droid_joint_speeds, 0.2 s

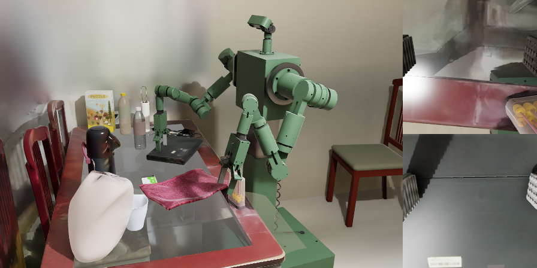R joints 138 -83 52 78 34 -115 -104, 445 -353 32, -1 -2 -100, -61 -79 2, 85. L joints -109 -87 110 -138 -6 140 -24, 392 425 153, 27 -1 -96, -2 -100 0, 85. Camera 943 1678 878, -32 -88 -34, -94 34 0

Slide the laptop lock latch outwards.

[0.03, -0.04, -0.02, -0.06, -0.01, 0.02, 0.02, 0.00, 0.00, 0.00, 0.00, 0.00, 0.00, 0.00, 0.00, 0.01]
